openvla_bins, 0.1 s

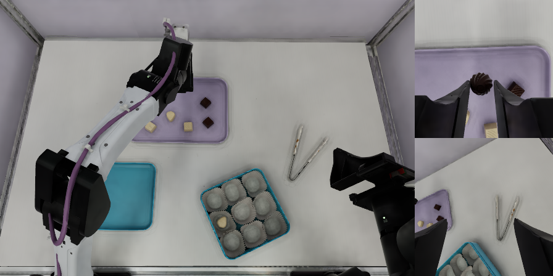R 275 43 478, 14 -78 61, 90 36 25, 86. L -74 -167 758, 8 -44 89, 100 5 -6, 29. Camera 760, 0 -32 -95

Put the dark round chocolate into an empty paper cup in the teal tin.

128 128 128 128 128 128 255 133 132 126 128 129 132 26
